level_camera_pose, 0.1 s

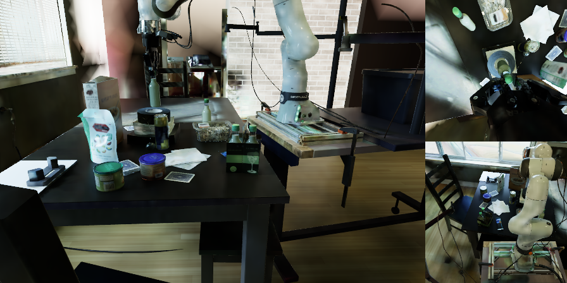R -271 96 1282, 1 100 -1, -20 -1 -98, 26. Camera 402, 0 32 95, 100 0 0
R432524571501600499480499402026

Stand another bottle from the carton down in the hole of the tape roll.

R431532571500600500480500402000
